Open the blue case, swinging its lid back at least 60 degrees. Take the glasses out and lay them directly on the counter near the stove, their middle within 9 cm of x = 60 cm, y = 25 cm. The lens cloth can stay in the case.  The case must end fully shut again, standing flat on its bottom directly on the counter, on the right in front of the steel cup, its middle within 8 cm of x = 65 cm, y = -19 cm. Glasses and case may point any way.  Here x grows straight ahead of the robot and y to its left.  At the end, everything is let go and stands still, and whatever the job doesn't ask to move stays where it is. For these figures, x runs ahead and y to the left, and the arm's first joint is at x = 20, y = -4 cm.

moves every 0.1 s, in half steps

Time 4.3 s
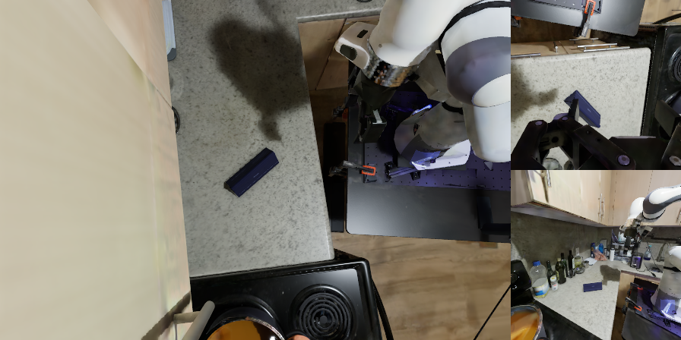C581 R550677301495596471506472404088e674607318

R478518495502494501472
R456538489504488500472
R438552484506484501474
R426566482509480500484
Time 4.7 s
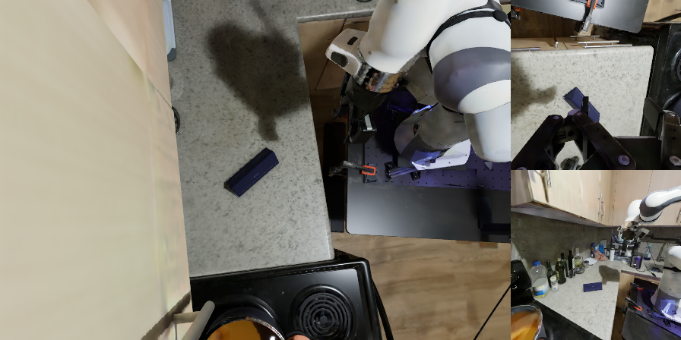C581 R546681299495596472510473404062e669604319

R419570481512478500494
R418568483512478500500
R417566484512478500500
R413562484512476500500
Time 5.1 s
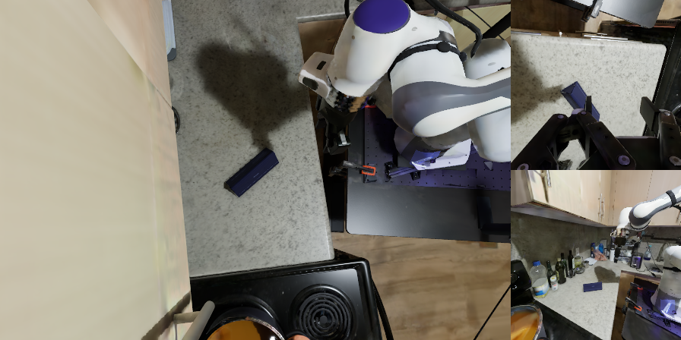C581 R536692297496597476519477405059e654595319

R415560485512476500500
R413562484512474500500
R412566486513474501500
R414566487513474501500
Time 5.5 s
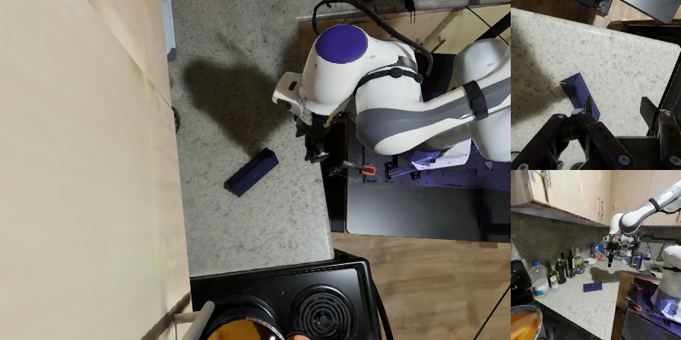C581 R527701294498598480530482406059e637589318

R414568487513474501500
R415570485513472501500
R416570486513474501500
R419574485515472501500
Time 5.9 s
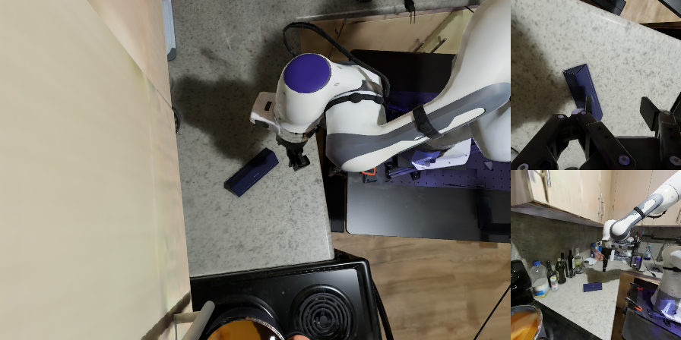C581 R518710292500599485539486409059e622587315

R419576485515470501500
R421576486515470501500
R424580485514470503500
R425580486514470503500
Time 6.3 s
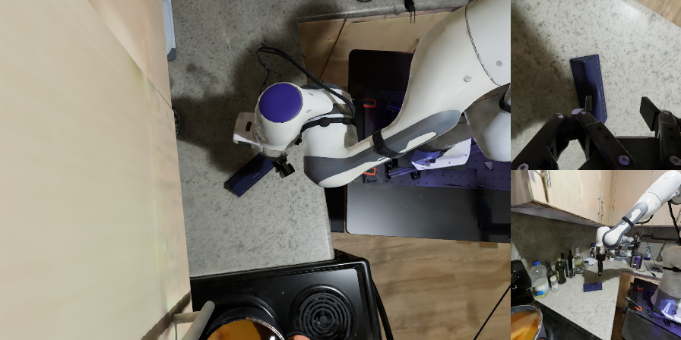C581 R509723290501600493552493415059e604589310

R430578487512470502500
R444558490511476501500
R450550491508482502500
R455540494505486503500
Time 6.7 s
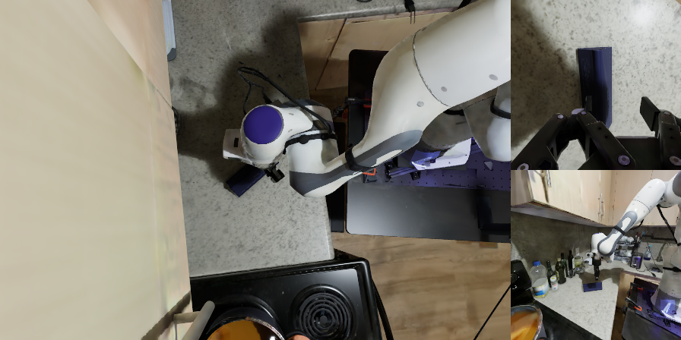C581 R504732289502600497560497420059e593592307

R460534494503490504500
R464530494503490504500
R467526493503492504500
R470522493503492504500
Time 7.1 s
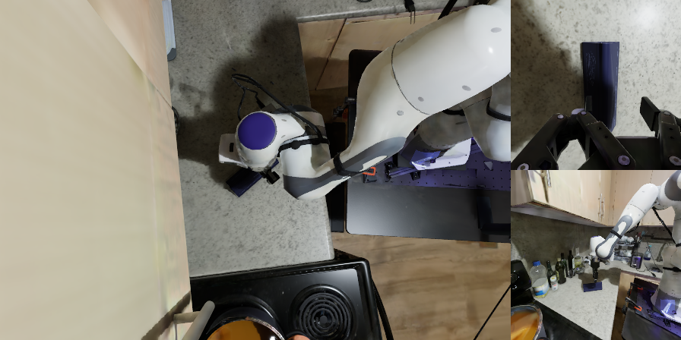C581 R501737289501600498563498422059e587595305

R472520494504494502500
R473518494504494502500
R473516494503494504500
R475514495503494504500
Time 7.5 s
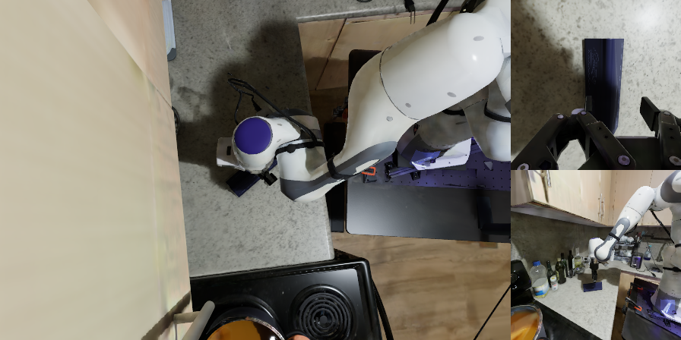C581 R499740288501600500564499423059e584597304

R478510495501494503500
R481504497
R481500497
R483498498
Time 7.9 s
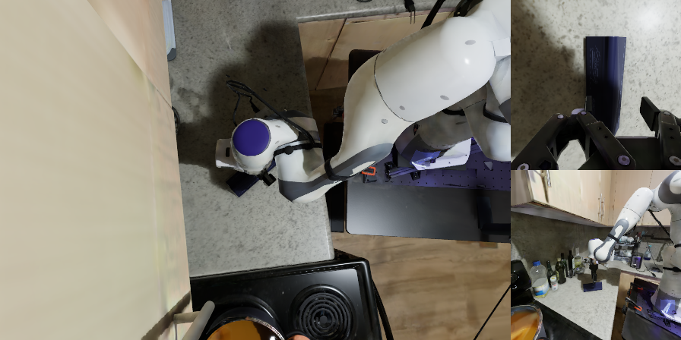C581 R498741288502600500565499424059e583597304

R483498498
R486498497
R488498498
R491500500
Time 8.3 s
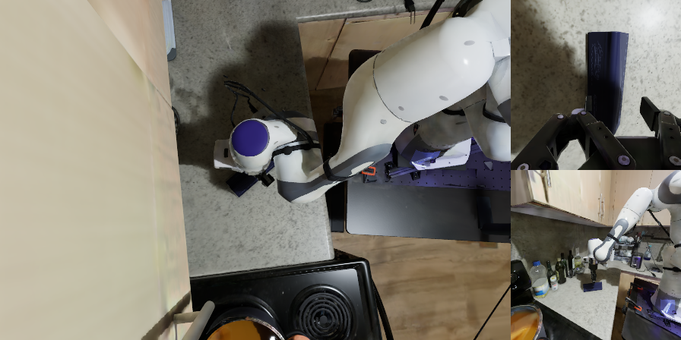C581 R497741288501600500566499425059e583597304

R496500500
hold
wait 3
R497516505500502500500
R496530507500504500500
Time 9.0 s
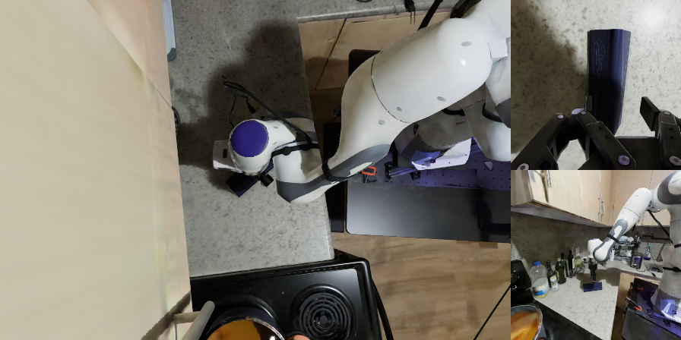C581 R496741288500600500566500425059e582598304

R494540506
R495534504
R496530500
R496524500
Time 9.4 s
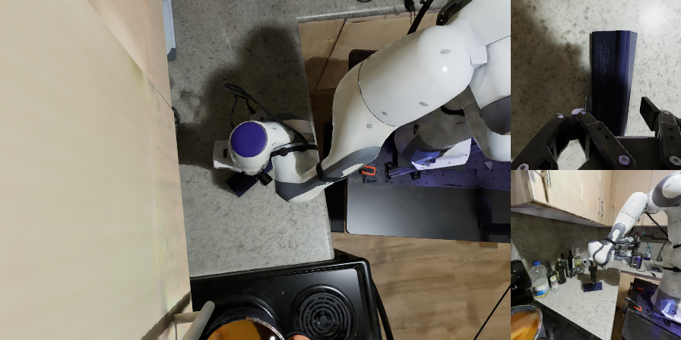C581 R496747289500600500566500425059e578600303

R496522498
R496520498
R496520498
R496520498
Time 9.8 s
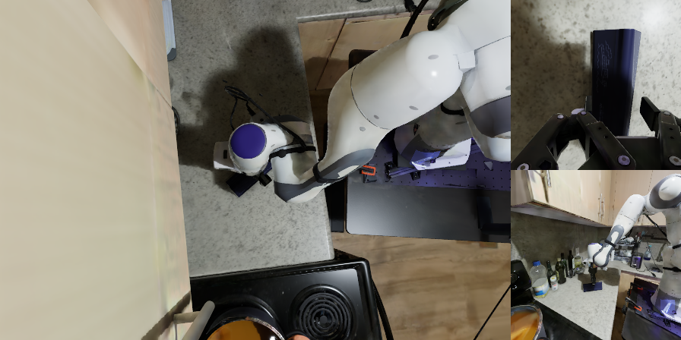C581 R496750289500600500566500425059e576602303

R498520499
R498514499
R498508499
R499502497500502500460
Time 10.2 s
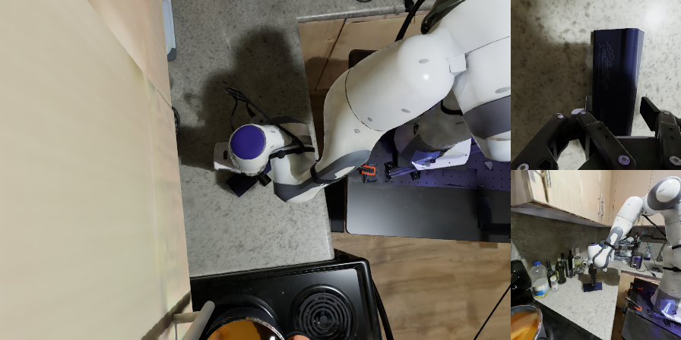C581 R496752289500600501566500425058e575603302

R499500497500502500460
R499500497500502500460
R501500498500502500460
R502500501500504500462
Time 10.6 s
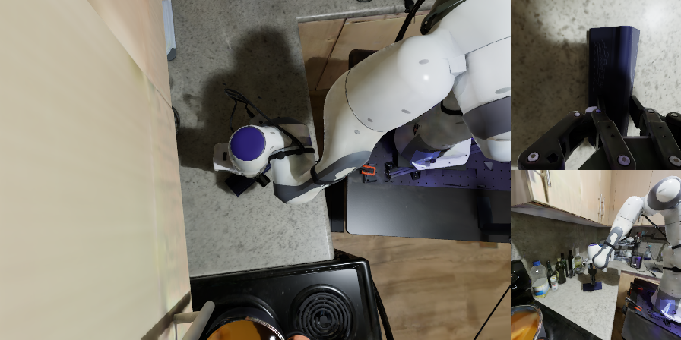C581 R495751288500600500566500425033e575603302

R503502504500504500467
R503502504500504500467
R503502504500504500467
R503502504
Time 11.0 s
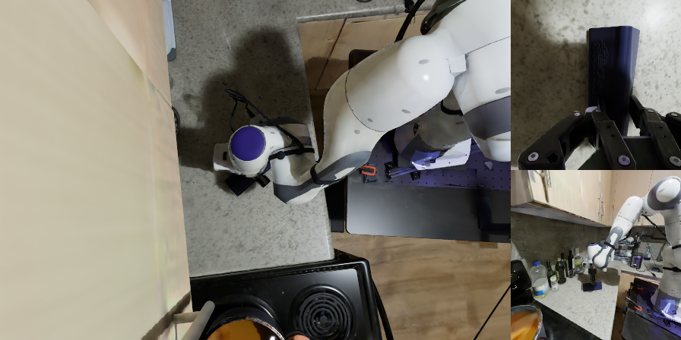C581 R495751288500600500565500424033e575603302

R503502504
hold
hold
hold
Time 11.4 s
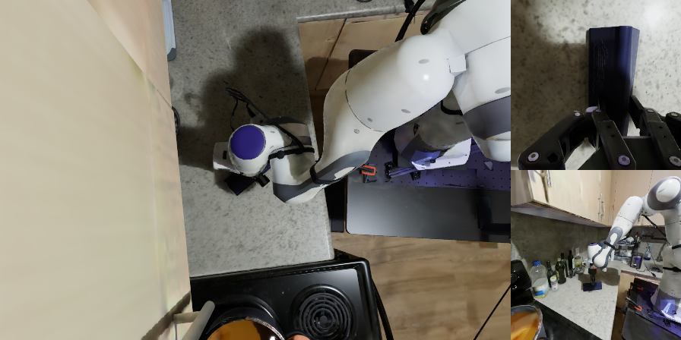C581 R495751289500600500564500423033e575603302

hold
hold
hold
hold
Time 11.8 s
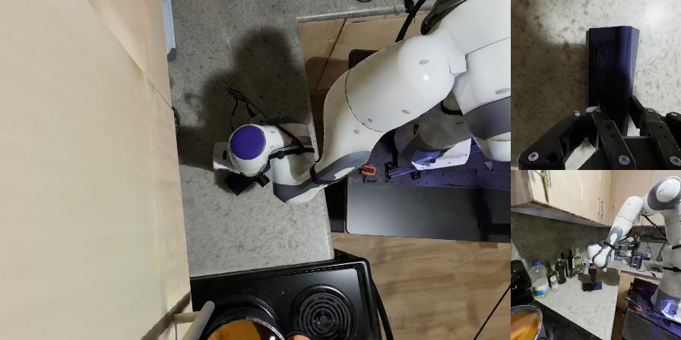C581 R495751289500600500564500423033e575603302

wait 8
R504482525500510500490
R507464550500522500490
R509458578500534500490
R512452594498540499490
R513450580498536499490
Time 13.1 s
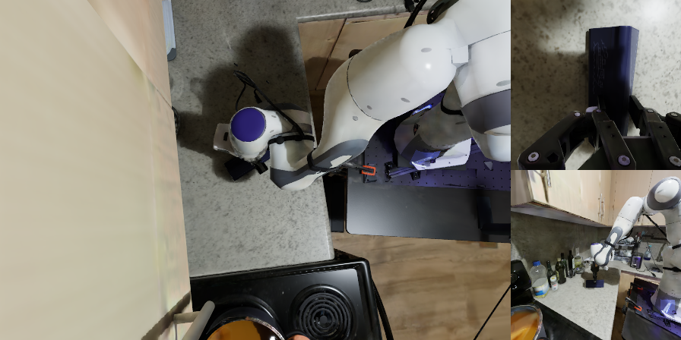C581 R495751299500600501554501416033e576602304

R513450576497534501490
R514452574497534501490
R515454577496536500490
R512458557496526500490
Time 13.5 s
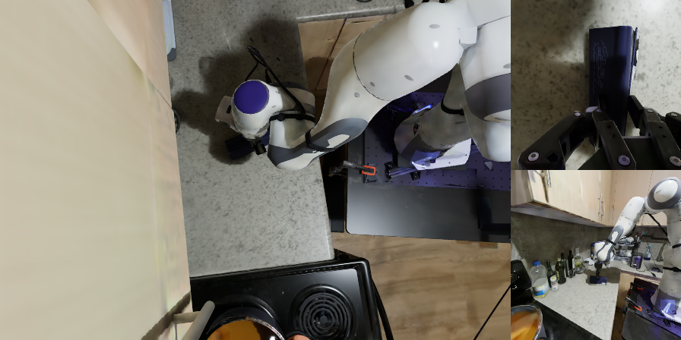C581 R497748314500600502536502407032e578600308

R510462560496526500490
R511464563496526500490
R511466572496530500490
R508466557496524500490
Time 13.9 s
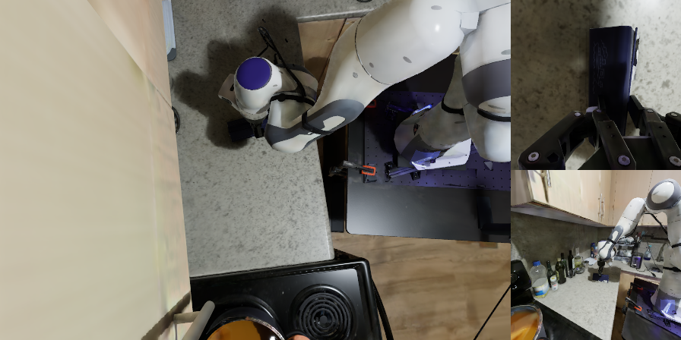C581 R498748326500600502523501403032e578599311

R507468561496526500490
R507470563496528500490
R506472572496532500490
R504474555496524500490
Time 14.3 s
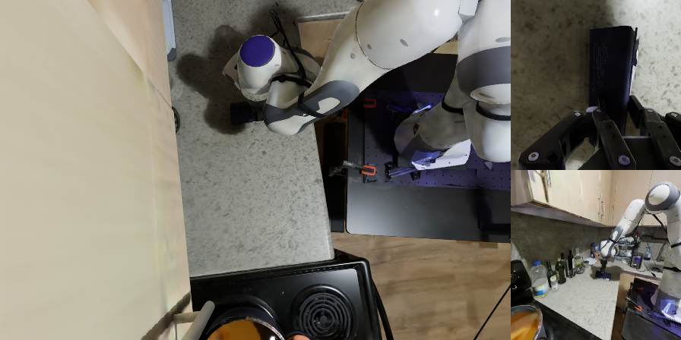C581 R500748337500600502509502400032e579599314

R501478560496528500490
R499484564496532500490
R497488567497534501490
R494498570497532501490
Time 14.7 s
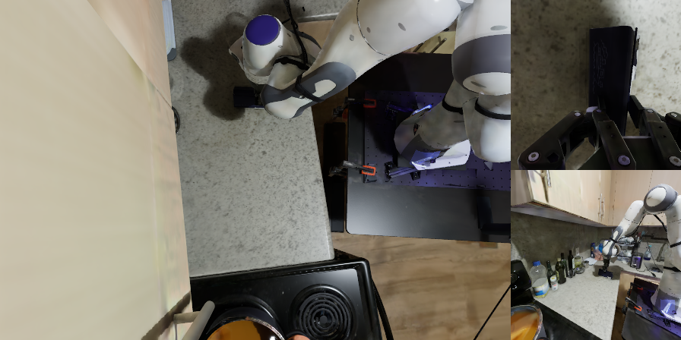C581 R503748348500600501494501400032e578600317

R490506563497530501490
R482508554497526501490
R478514540497518501490
R474516527499510502490
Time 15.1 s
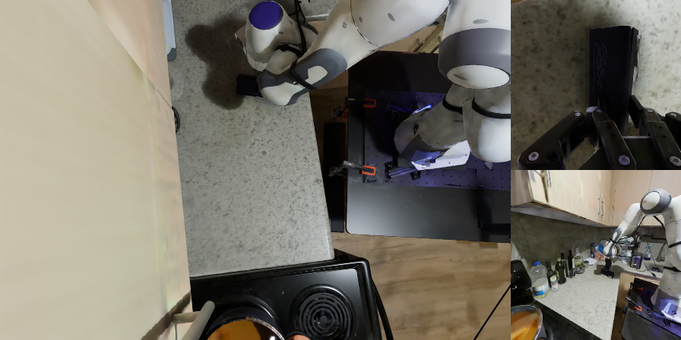C581 R505750356501600501482501402032e576601319

R473512515
R471504507
R472504505
R472504505499500502514
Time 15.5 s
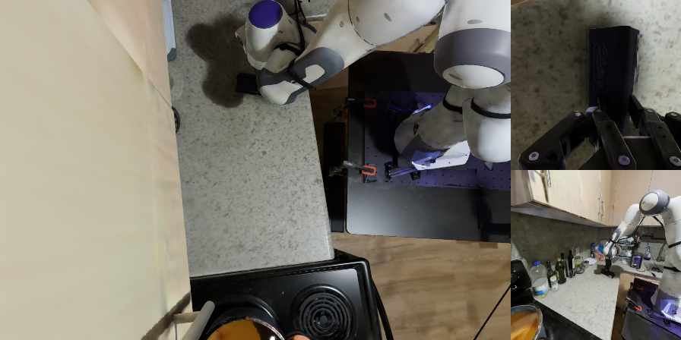C581 R505751357501600500481501402032e575602320

R472504505499500502514
R472504505499500502514
R476504503499500502508
R483500498
